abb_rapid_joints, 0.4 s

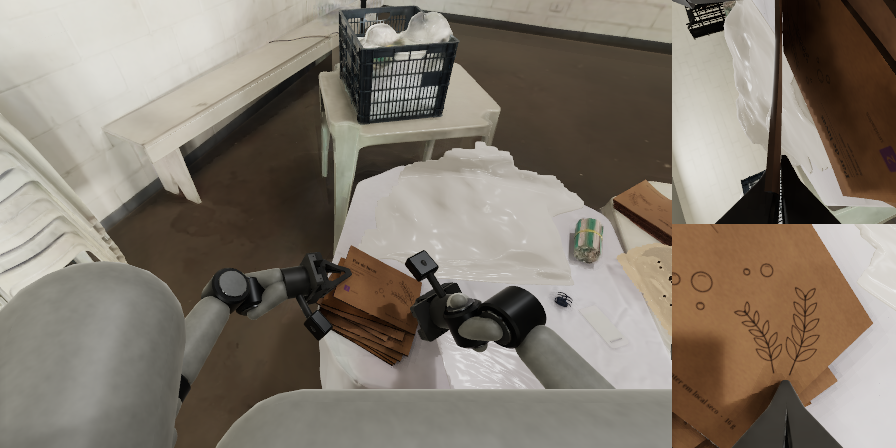R joints 21 39 -19 -139 17 61 1, 404 -97 27, 50 30 -81, 52 -86 0, 0. L joints 9 31 -11 -105 -102 -50 16, 458 45 76, 39 -88 -29, 12 36 -93, 1. Torso joints 575. Base. Camera 65 58 624, 70 1 -72, 0 -100 -1
T_ROB_R: MoveAbsJ [21.4,39.2,-18.8,-139.1,16.8,61.4,0.9], vmax, fine, tool0;
T_ROB_R: g_MoveTo 0.0;
T_ROB_L: MoveAbsJ [9.0,31.5,-11.2,-104.9,-101.9,-49.8,15.7], vmax, fine, tool0;
T_ROB_L: g_MoveTo 0.7;
Set_torso [575.3];
Set_base [0.0,0.0,0.0];

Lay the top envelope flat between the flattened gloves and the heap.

T_ROB_R: MoveAbsJ [21.5,39.5,-17.9,-140.8,17.6,62.9,1.0], vmax, fine, tool0;
T_ROB_L: MoveAbsJ [9.1,31.5,-11.2,-105.1,-101.7,-49.8,15.7], vmax, fine, tool0;
T_ROB_L: g_MoveTo 0.0;
Set_base [-0.3,0.0,0.0];
